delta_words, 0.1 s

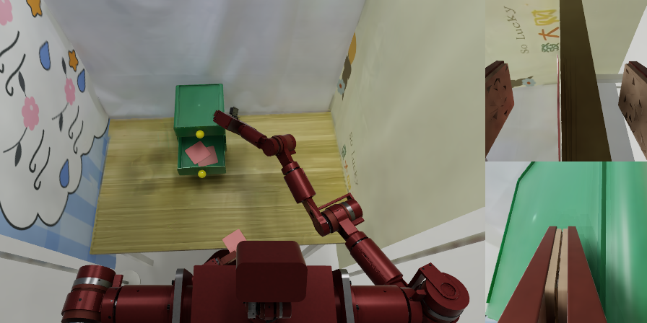R -76 1080 652, -62 41 66, 63 77 11, 0. L -17 1314 178, 85 4 52, -4 100 -2, 50. Camera 1313, 1 92 40, 100 -1 0

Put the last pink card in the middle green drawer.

R right 0 L right 7 down 1 away 5 tipaway 1 tipright 2 open 1
